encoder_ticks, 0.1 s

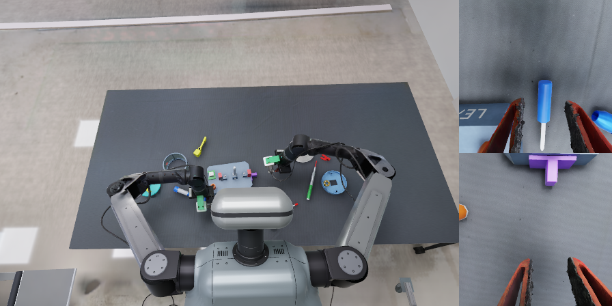R joints 30 139 -66 -7 -72 -24, 412 -158 121, -2 26 -97, 99 10 1, 23. L joints -18 141 -55 18 88 90, 300 177 52, -13 -1 -99, -5 100 -1, 32. Camera 23 44 1189, 40 1 -92, -3 -100 -2
2389,3634,1293,1969,1227,1779,23,1847,3653,1428,2252,3053,3068,32

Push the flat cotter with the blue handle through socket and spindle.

2389,3634,1293,1969,1227,1779,24,1847,3652,1422,2254,3056,3069,32
